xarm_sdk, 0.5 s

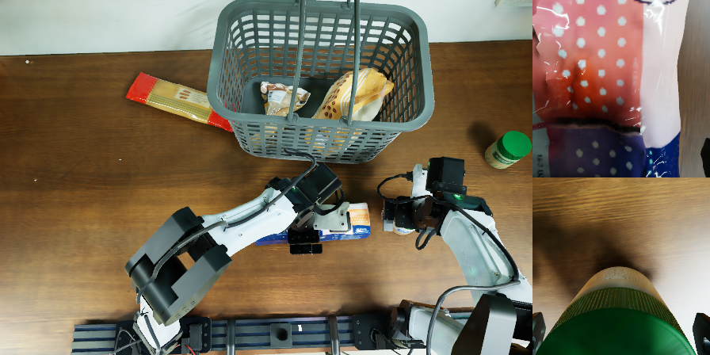R 239 -294 48, 25 -2 -97, -11 -99 -1, 100. L 231 -69 29, 0 -27 -96, -100 -5 1, 107. Camera 23 24 894, 36 0 -93, -2 -100 -1
right.set_servo_cartesian([239.3, -294.1, 47.9, -179.6, -14.2, -6.3])
right.set_gripper_position(716)
left.set_servo_cartesian([230.7, -69.0, 28.6, 179.3, -15.4, -86.8])
left.set_gripper_position(766)

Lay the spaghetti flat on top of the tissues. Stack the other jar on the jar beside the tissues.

right.set_servo_cartesian([239.9, -294.1, 75.7, -179.7, -14.3, -6.6])
right.set_gripper_position(720)
left.set_servo_cartesian([235.9, -59.6, 88.4, 179.5, -15.6, -85.0])
left.set_gripper_position(767)
